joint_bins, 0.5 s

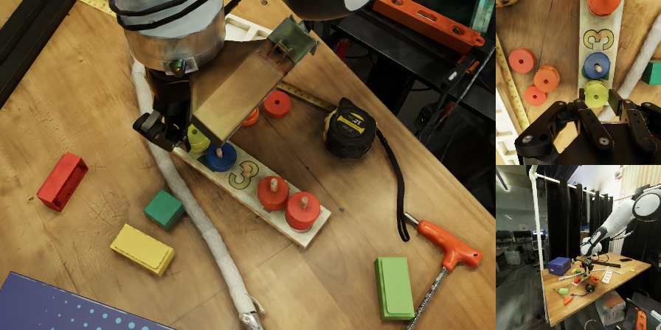R joints 2 18 -7 -121 2 139 81, 578 -49 38, -1 0 -100, 100 6 -1, 35. Camera 763 201 546, -34 -30 -89, -66 75 0

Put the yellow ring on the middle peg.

145 119 131 128 125 118 151 77
